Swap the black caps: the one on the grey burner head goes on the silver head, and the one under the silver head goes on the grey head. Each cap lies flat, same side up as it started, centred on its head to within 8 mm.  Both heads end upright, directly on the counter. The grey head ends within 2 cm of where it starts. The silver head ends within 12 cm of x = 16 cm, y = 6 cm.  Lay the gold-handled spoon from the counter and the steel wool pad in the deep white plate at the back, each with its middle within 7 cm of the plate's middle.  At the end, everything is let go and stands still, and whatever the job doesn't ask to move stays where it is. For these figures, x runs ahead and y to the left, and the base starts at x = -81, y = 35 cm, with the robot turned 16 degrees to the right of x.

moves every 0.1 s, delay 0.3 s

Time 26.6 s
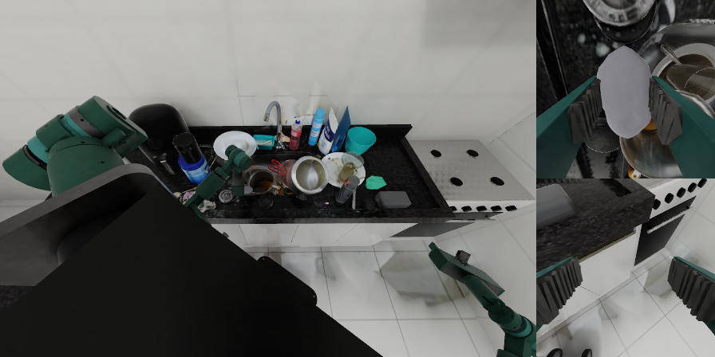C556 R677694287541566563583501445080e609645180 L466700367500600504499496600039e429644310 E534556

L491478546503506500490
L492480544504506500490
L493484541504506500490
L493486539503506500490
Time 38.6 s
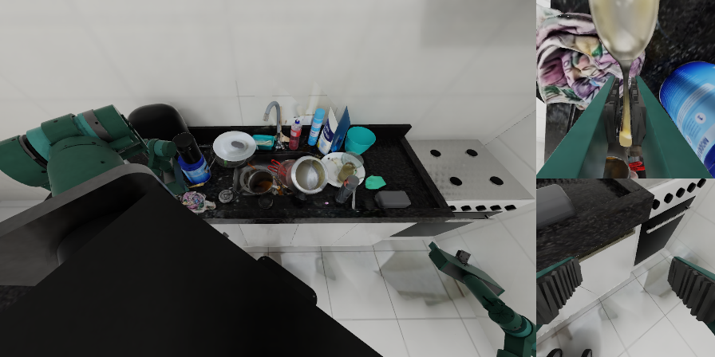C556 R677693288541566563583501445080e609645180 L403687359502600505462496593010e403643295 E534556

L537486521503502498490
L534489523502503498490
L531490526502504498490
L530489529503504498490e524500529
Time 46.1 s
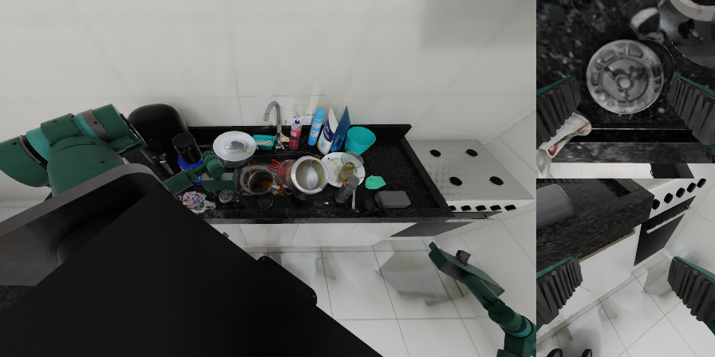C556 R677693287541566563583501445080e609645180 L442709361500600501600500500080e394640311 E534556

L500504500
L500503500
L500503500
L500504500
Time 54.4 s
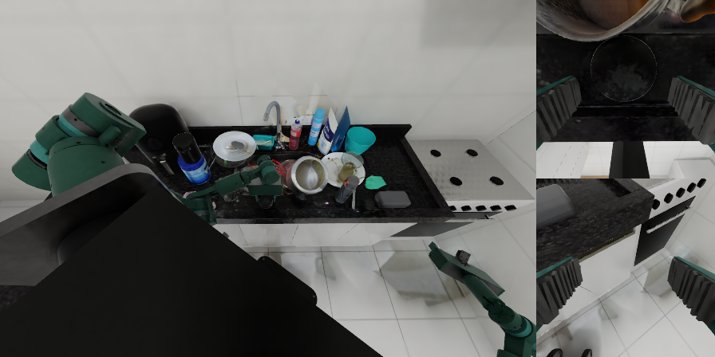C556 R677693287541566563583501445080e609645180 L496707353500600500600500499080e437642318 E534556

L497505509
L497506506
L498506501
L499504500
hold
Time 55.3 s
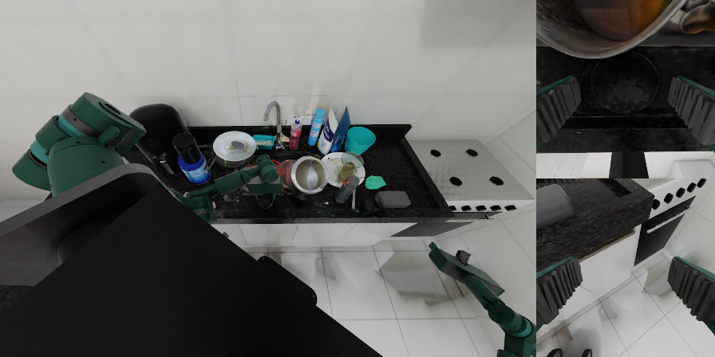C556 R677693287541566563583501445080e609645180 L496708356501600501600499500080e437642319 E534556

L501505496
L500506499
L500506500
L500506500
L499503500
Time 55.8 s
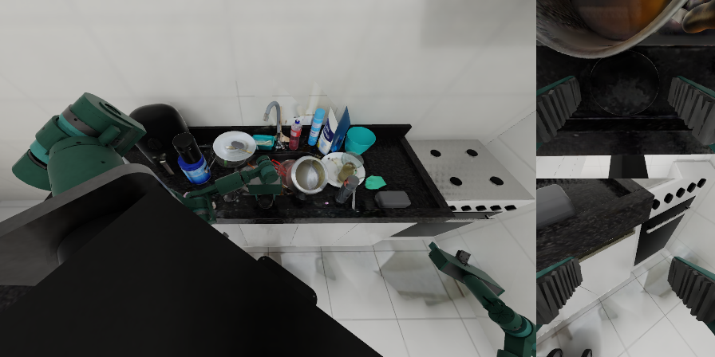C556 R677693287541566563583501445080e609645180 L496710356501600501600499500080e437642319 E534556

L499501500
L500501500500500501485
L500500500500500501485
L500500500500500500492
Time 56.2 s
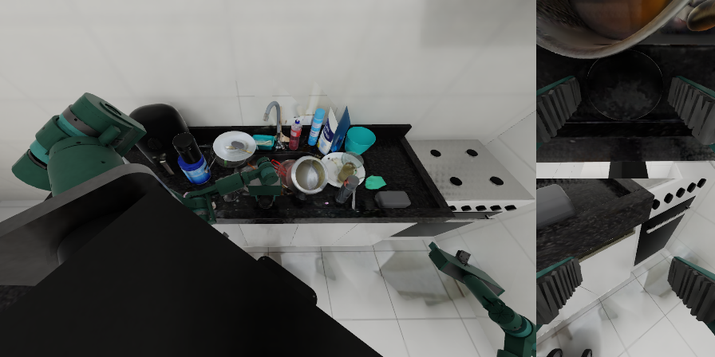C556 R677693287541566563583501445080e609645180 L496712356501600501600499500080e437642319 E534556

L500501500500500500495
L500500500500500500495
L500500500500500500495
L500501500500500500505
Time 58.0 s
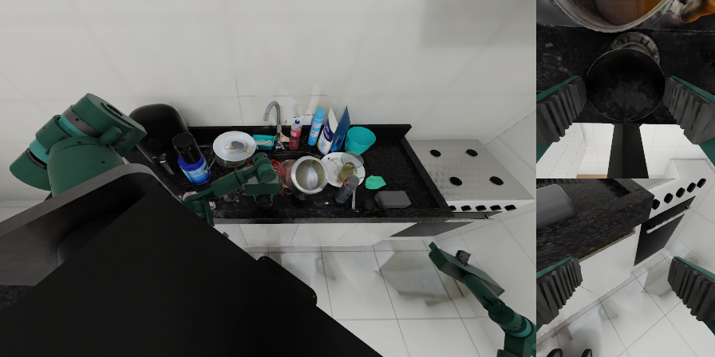C556 R677693287541566563583501445080e609645180 L490699352500600501600500507070e434643316 E534556

L470501514500491500500
L467501517500490500500
L464501520500488500500
L459501522500487500500
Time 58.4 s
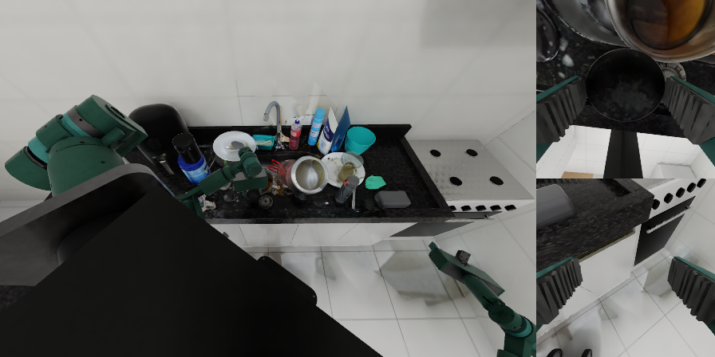C556 R677693287541566563583501445080e609645180 L477699358501600501598499520070e424644317 E534556

L455501523500486500500
L455501522500486500500
L457501521500487500500
L465502517500489501500
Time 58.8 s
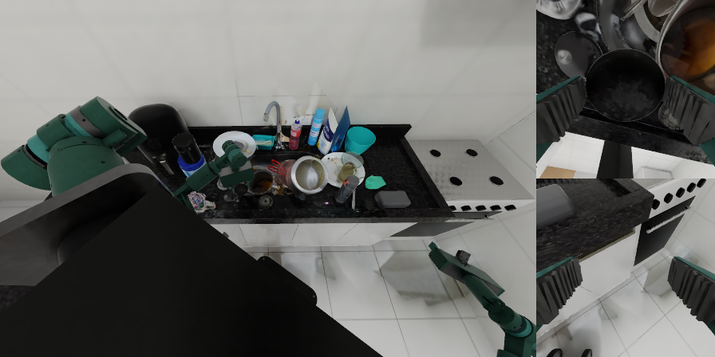C556 R677693287541566563583501445080e609645180 L459699367500600501592499539070e415644318 E534556

L471502514500491501500e491499501
L481502510500494500500
L489502507500497500500
L494501504
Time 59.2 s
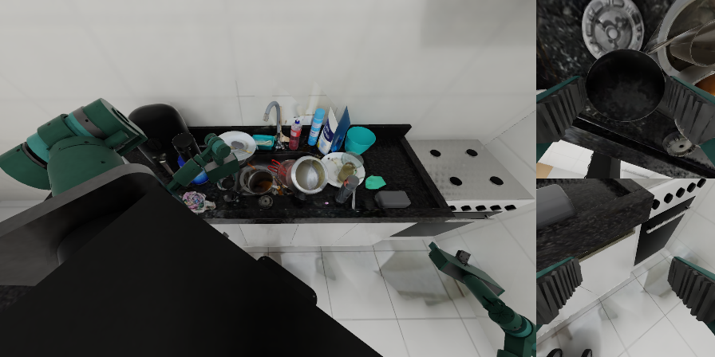C556 R677693287541566563583501445080e609645180 L444699375500600501584500554070e407643319 E534556

L498501501
hold
hold
hold
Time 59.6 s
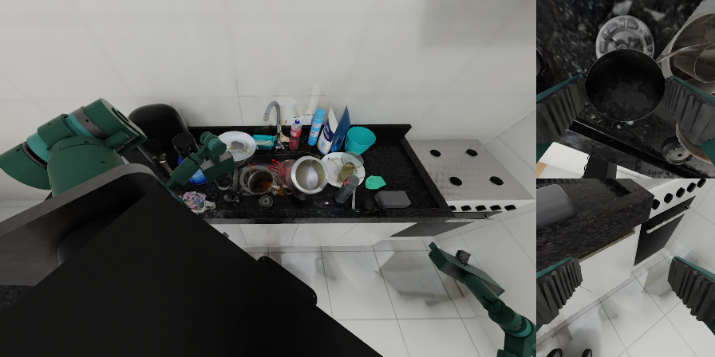C556 R677693287541566563583501445080e609645180 L441699376500600501583500556070e406643320 E534556

L497505504
L494510508
L493511510
L494511511
L495511510
L495511509
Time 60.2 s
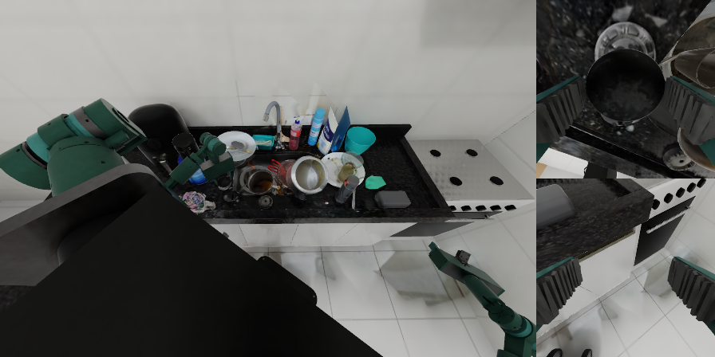C556 R677693287541566563583501445080e609645180 L439703379500600501583500556070e405642320 E534556

L496511504
L498511500
L499509499
L500506500
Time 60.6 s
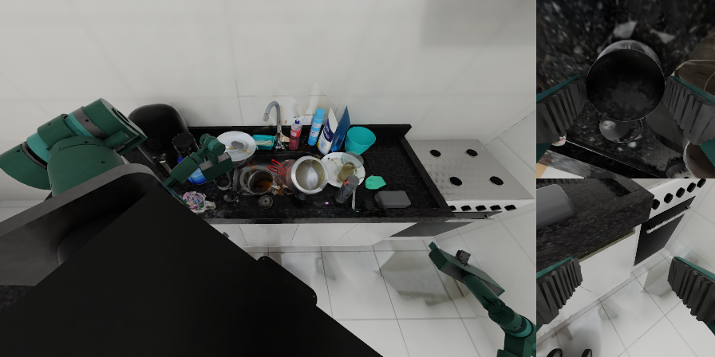C556 R677693287541566563583501445080e609645180 L437708382499600501583500556070e404642322 E534556

L500504500
L500503500
L499502500
hold
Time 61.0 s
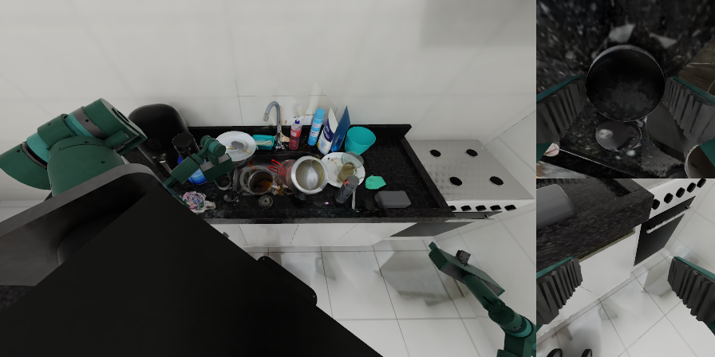C556 R677693287541566563583501445080e609645180 L437710383500600501583500556070e404642322 E534556

L500501500500500500514
L500501500500500500511
L500500500500500500505
hold
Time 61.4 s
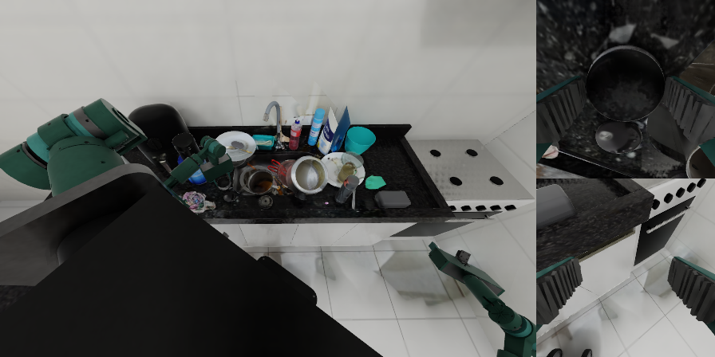C556 R677693287541566563583501445080e609645180 L436711383500600501583500556074e404642322 E534556

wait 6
L500493501
L501486502
L502484501500501499500
L504484498
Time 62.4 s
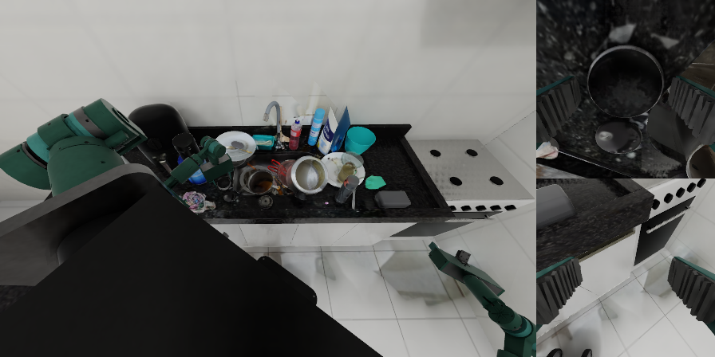C556 R677693287541566563583501445080e609645180 L436710383499600501583500556080e404642322 E534556

L510490486500507500500
L516497476500513500500
L517501470500513500500
L516503468500512500500
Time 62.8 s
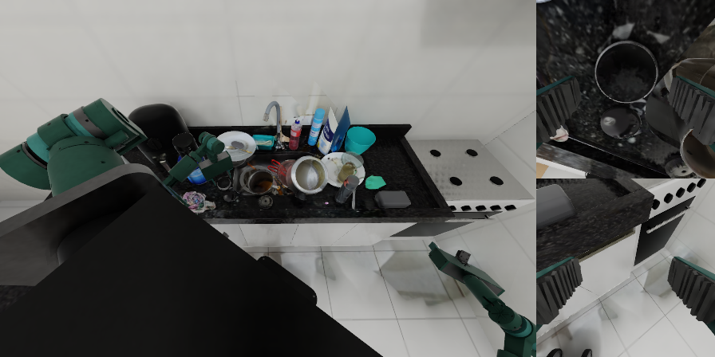C556 R677693287541566563583501445080e609645180 L439703382500600502585499553080e404642321 E534556

L513507472500511500500
L511509477500510500500
L507510486500507500500
L502510494
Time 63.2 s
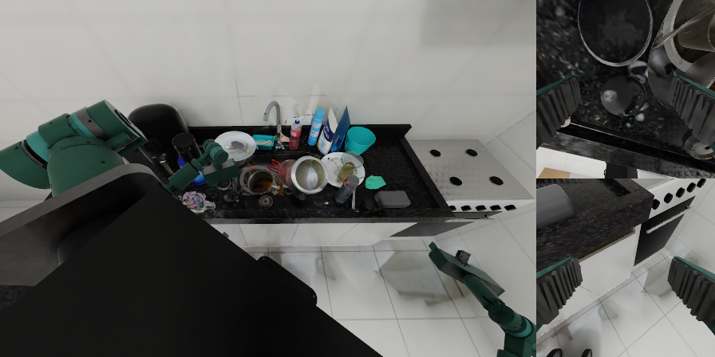C556 R677693287541566563583501445080e609645180 L445705369500600501593499536080e403643315 E534556

L500505498
hold
hold
hold
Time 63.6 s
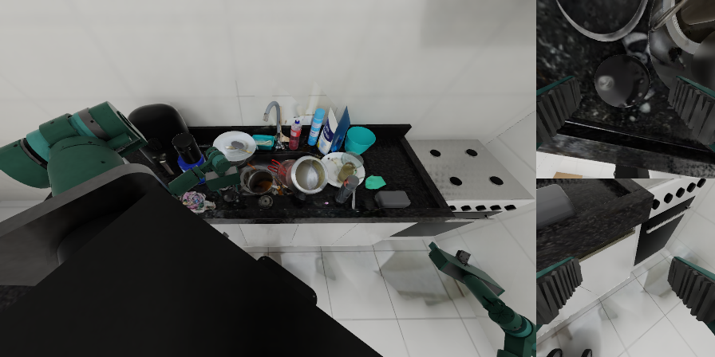C556 R677693287541566563583501445080e609645180 L447708365500600501595499530080e403643312 E534556

L500506496
L500512492
L500512494
L500510498
L500505499
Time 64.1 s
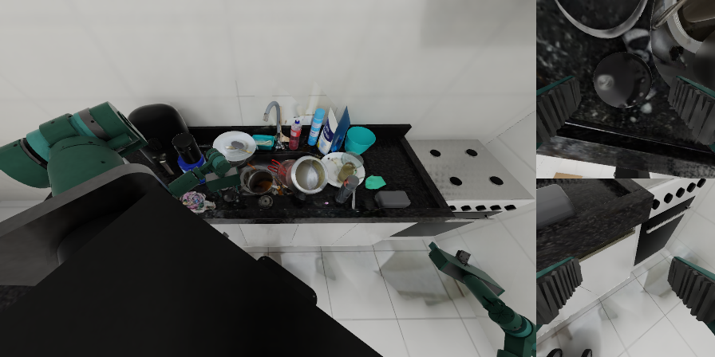C556 R677693287541566563583501445080e609645180 L447710363501600502596499529080e402643311 E534556

hold
hold
hold
L500501501
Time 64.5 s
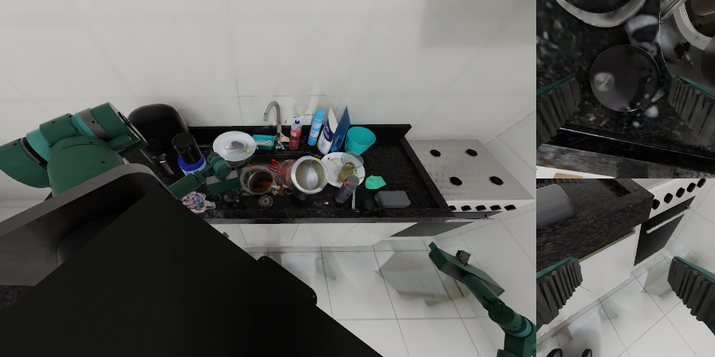C556 R677693287541566563583501445080e609645180 L447712363500600501596499530080e402643309 E534556

L501503501
L502503501
L501503501
L500503500
L499503500
L499503500
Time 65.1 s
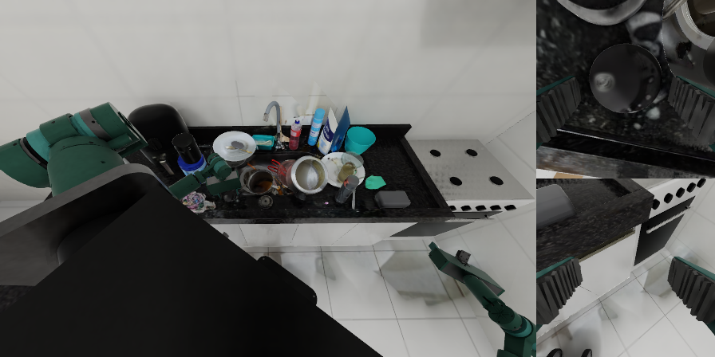C556 R677693287541566563583501445080e609645180 L447714363500600501596500530080e402643309 E534556

L499503500
L500503500
L500503500
L500503500
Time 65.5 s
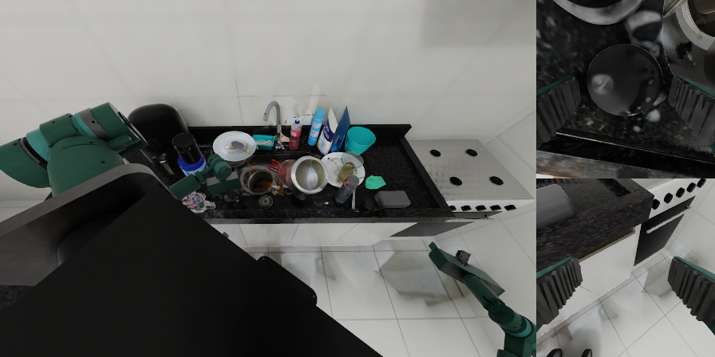C556 R677693287541566563583501445080e609645180 L447715363500600501596499530080e402643309 E534556

L500500500
L500500500
L500500500
L500499500
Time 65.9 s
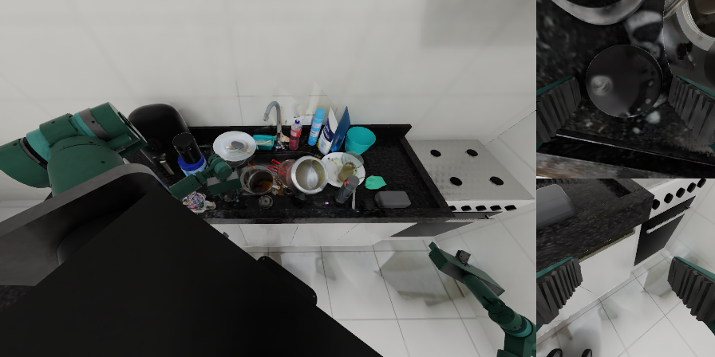C556 R677693288541566563583501445080e609645180 L447715363500600502595499530080e402643309 E534556

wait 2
L500500500
L500500499500500500485
L500500500500500500485
L500500500500500500492
L500500500500500500495
L500500500500500500495
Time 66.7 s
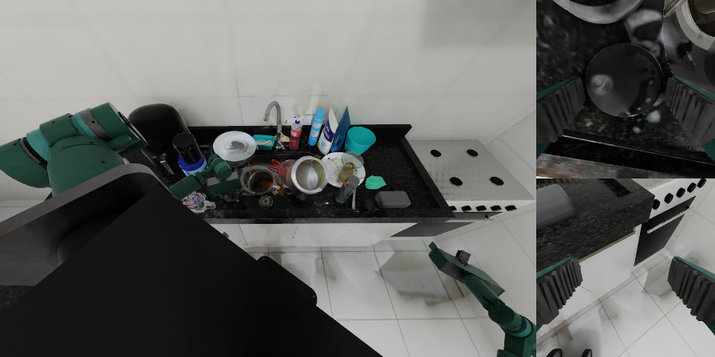C556 R677693287541566563583501445080e609645180 L448715363500600502596499530070e402643309 E534556

L500500500500500500495
L500501500500500500505
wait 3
L500491501
L501482502
L502481501
L502482500
L515487496500502500500
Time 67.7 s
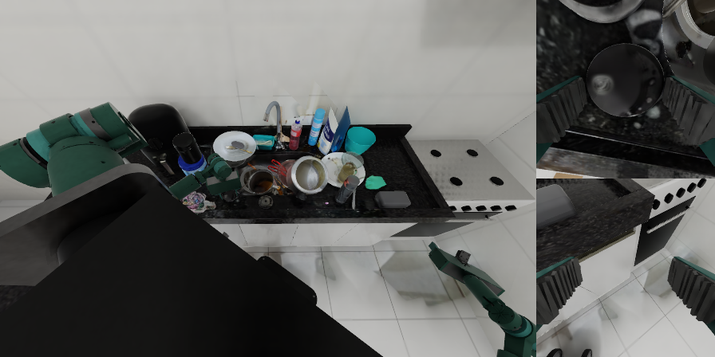C556 R677693287541566563583501445080e609645180 L447711362500600501596500529069e403643309 E534556

L529492491500505500500
L536494490500506500500
L537495490500506500500
L535495490500506500500
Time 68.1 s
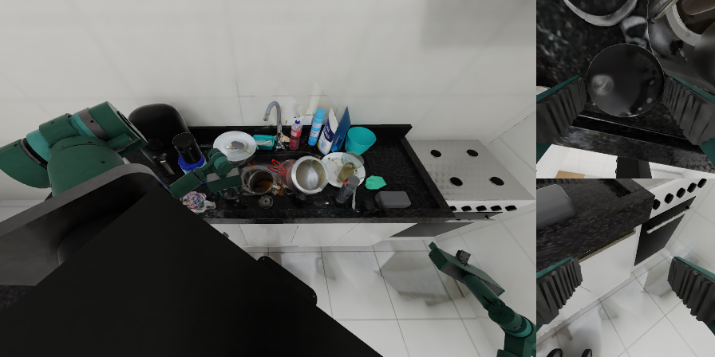C556 R677693287541566563583501445080e609645180 L453705360500600501597500526069e407643311 E534556

L532495492500505500500
L530495493500505500500
L529496492500505500500
L529496492500505500500
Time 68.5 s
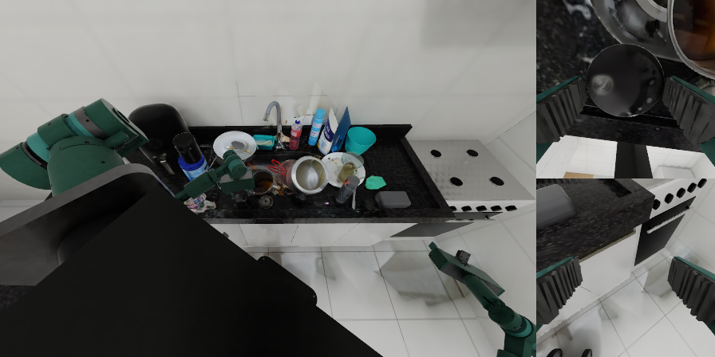C556 R677693287541566563583501445080e609645180 L468703356500600501598500517069e417644312 E534556

L530496493500505500500
L530497493500505500500
L529497493500505500500
L527497494500505499500
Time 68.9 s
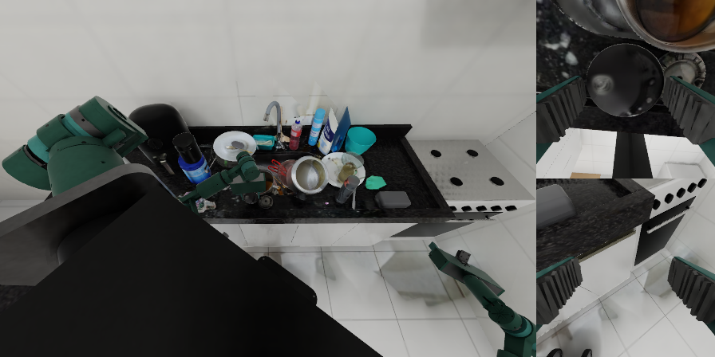C556 R677693287541566563583501445080e609645180 L481701353500600501600500509069e427644314 E534556

L527497495500504499500
L519499496500503500500
L513500497
L506501498
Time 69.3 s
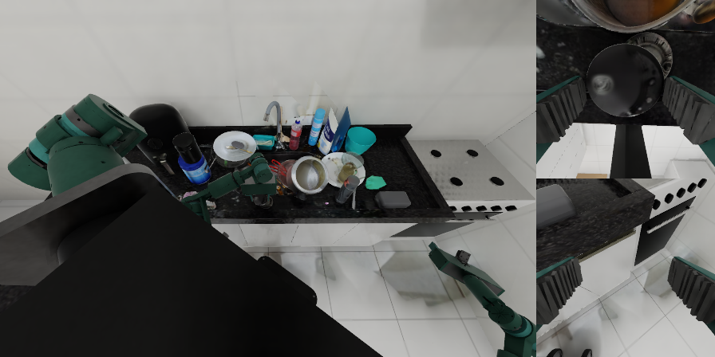C556 R677693287541566563583501445080e609645180 L492700350499600500600501502069e435643315 E534556

L502500500
hold
hold
hold
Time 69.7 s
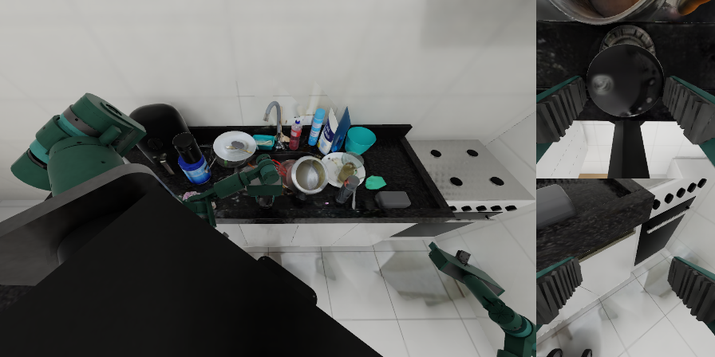C556 R677693287541566563583501445080e609645180 L496700349500600500600500501069e438642315 E534556

hold
L500508504
L499515508
L499516508
L501516508
L501514506
L500511504e495500507
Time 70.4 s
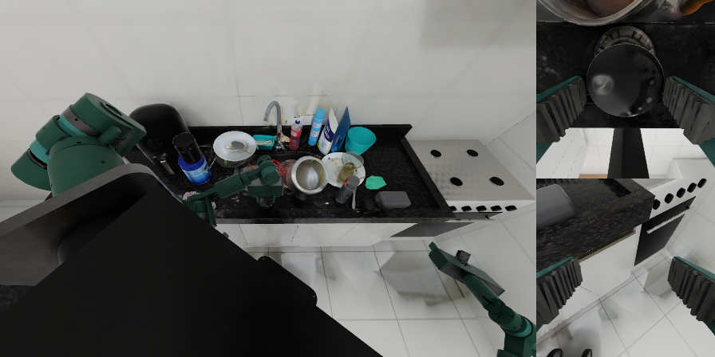C556 R677693287541566563583501445080e609645180 L496705351500600500600500501069e438642316 E534556

L500508503e495500507
L499506503
L499505501
L500505500
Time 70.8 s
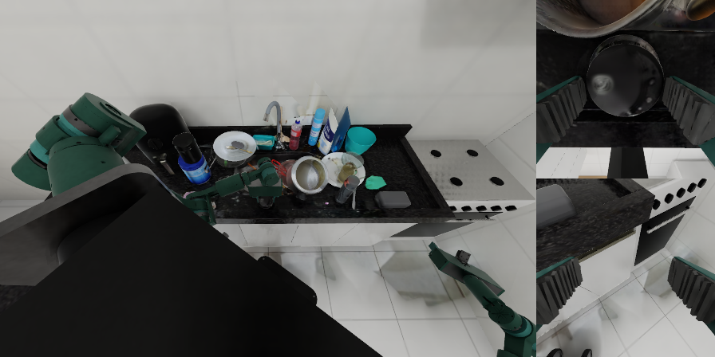C556 R677693287541566563583501445080e609645180 L496710353500600500600500501069e437642318 E534556

L500503500
hold
L500500500500501500514
L500500500500501500511
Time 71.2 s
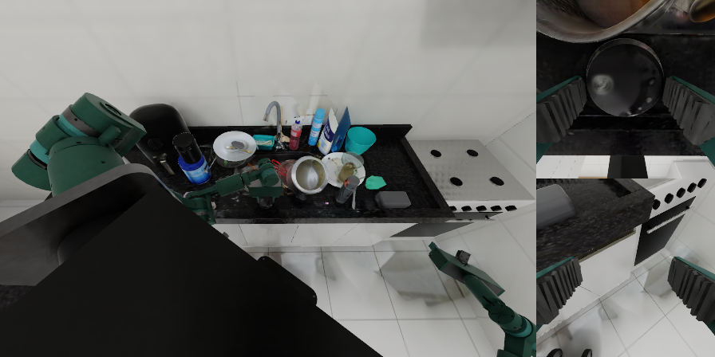C556 R677693287541566563583501445080e609645180 L497711354500600500600500501069e437642319 E534556

L500500500500500500505
hold
hold
hold
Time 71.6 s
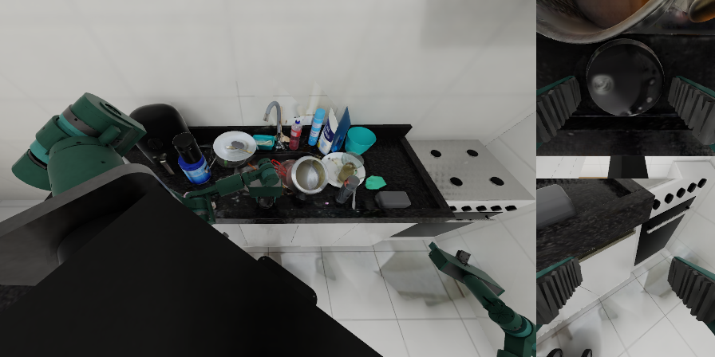C556 R677693287541566563583501445080e609645180 L496711354500600500600500500080e437642319 E534556

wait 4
L500491500
L501481500
L500477500
L499476500
L496475499504500500500
L493475498508500500500
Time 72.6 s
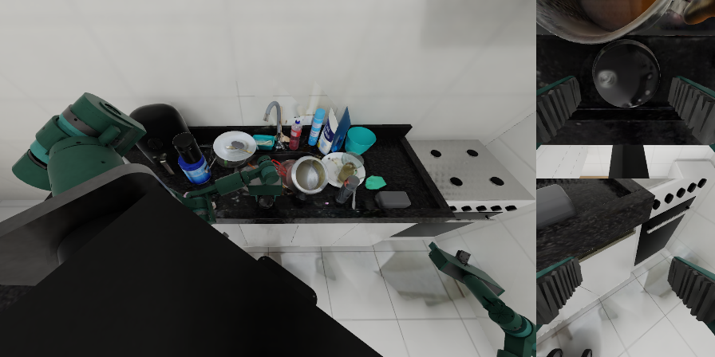C556 R677693287541566563583501445080e609645180 L496705353500600500600500500080e437642319 E534556

L486469500515500500500
L480464500521500500500
L477463500522500500500
L477462499522500500500
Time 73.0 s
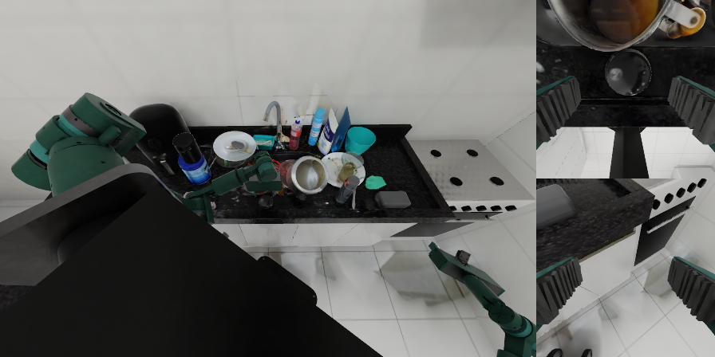C556 R677693287541566563583501445080e609645180 L493692355501599514600499500080e434642317 E534556

L480466499520500500500
L482469499518500501500
L486475499515500500500
L489481500511501500500
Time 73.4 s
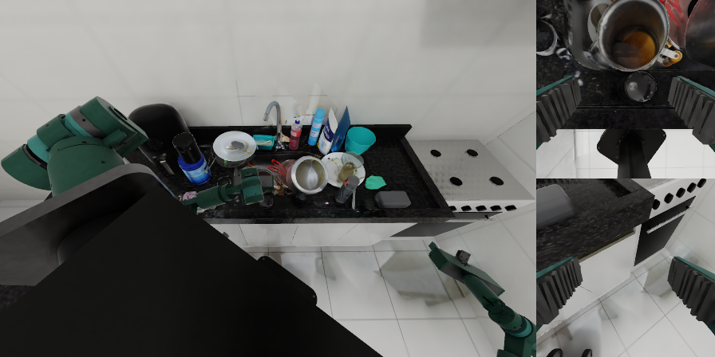C556 R677693287541566563583501445080e609645180 L484675354501589545600499500080e426644311 E534556

L493488500507501500500
L496493500504500500500
L498498499
L499500500
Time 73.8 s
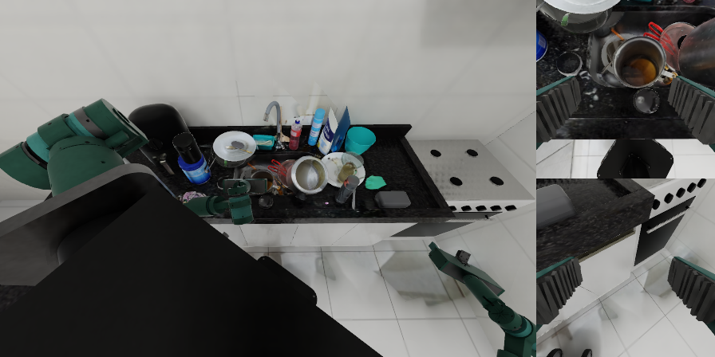C556 R677693287541566563583501445080e609645180 L480667354501580560600499499080e422644309 E534556

hold
hold
hold
hold
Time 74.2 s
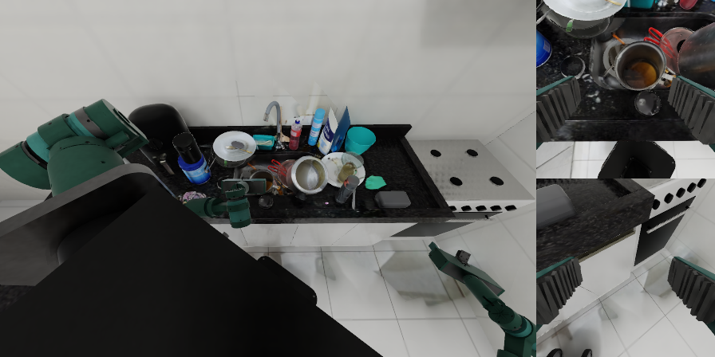C556 R677693287541566563583501445080e609645180 L479666353501579561600499500080e421644309 E534556

hold
hold
hold
hold
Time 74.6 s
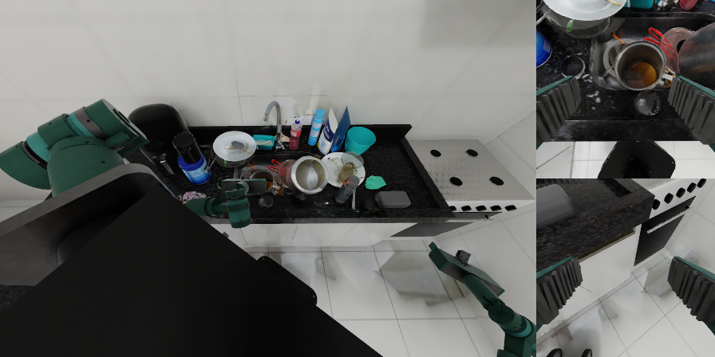C556 R677693287541566563583501445080e609645180 L479666353501579561600499500080e421644309 E534556

hold
hold
hold
hold
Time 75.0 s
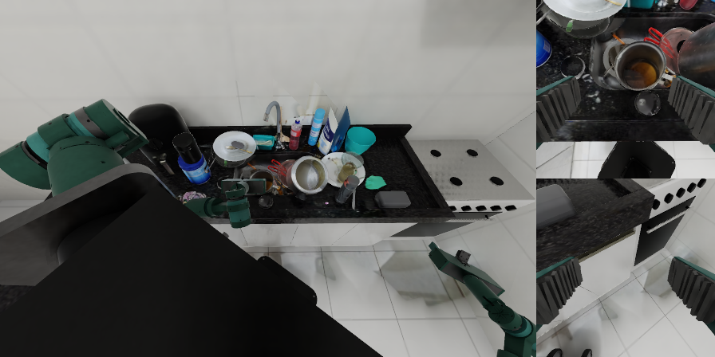C556 R677693287541566563583501445080e609645180 L479666353501579561600499500080e421644309 E534556

done
